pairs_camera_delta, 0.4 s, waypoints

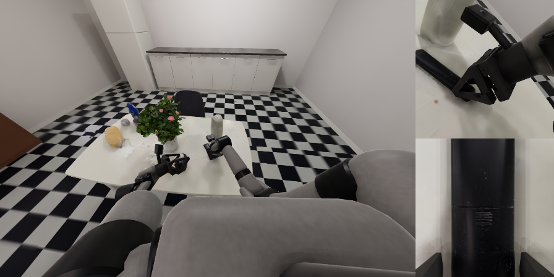R 32 107 764, -19 35 92, 90 -30 30, 46. L -126 93 578, 71 -37 60, 66 6 -75, 89. Base. Camera 637, 0 -70 -71

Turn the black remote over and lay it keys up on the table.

R: grip=-6 | L: position x=+0 y=+0 z=+0 | base forward=+0 left=+0 turn_left=+0.0
